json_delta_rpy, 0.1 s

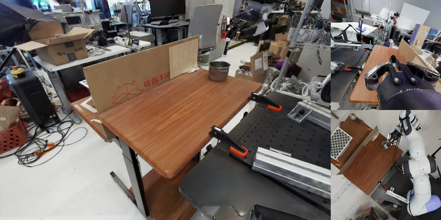R 530 -196 197, -1 96 -28, 97 7 22, 16. Camera 185 460 326, 63 -53 -57, -67 -74 -5

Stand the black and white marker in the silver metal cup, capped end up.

{"arm": {"position": {"x": -0.7, "y": -1.4, "z": -9.6}, "grip": 0.00}}
